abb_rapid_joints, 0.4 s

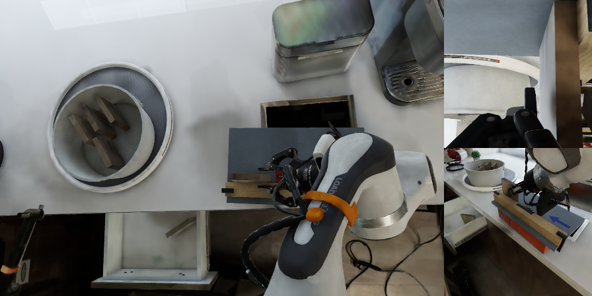R joints -34 23 -3 -98 41 81 -140, 511 -157 165, -4 82 -57, -100 -5 -1, 40. Camera 456 -173 881, 17 17 -97, 9 -98 -16
MoveAbsJ [-34.2,23.4,-2.9,-97.5,40.9,81.4,-140.0], vmax, fine, tool0;
g_MoveTo 40.3;

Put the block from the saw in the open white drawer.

MoveAbsJ [-34.0,23.4,-2.9,-97.1,40.6,81.1,-139.2], vmax, fine, tool0;
g_MoveTo 0.1;
